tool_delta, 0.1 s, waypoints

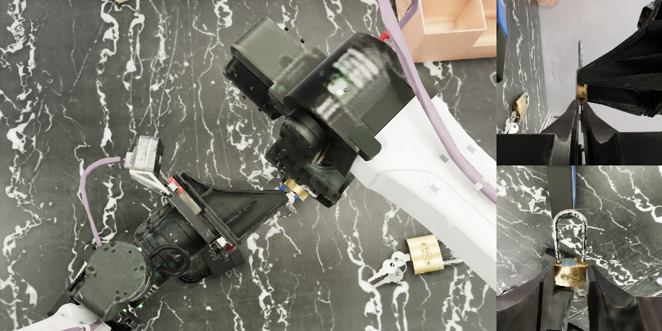R 70 599 137, 14 98 16, 77 0 -64, 29. L 31 611 115, 74 -1 67, 0 -100 -2, 1. Camera 750, 1 97 24, 100 -1 0

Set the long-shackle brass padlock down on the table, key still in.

R490498500500496499471 L500500502499500499499
